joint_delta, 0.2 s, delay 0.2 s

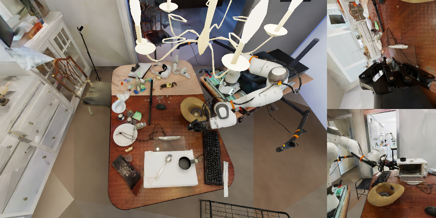R joints 101 71 -71 -125 -41 175 56, 606 244 203, 83 -39 -40, -22 44 -87, 27. Camera 991 578 1195, -24 -49 -84, -90 43 0

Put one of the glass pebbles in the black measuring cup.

R424408520460493551476499
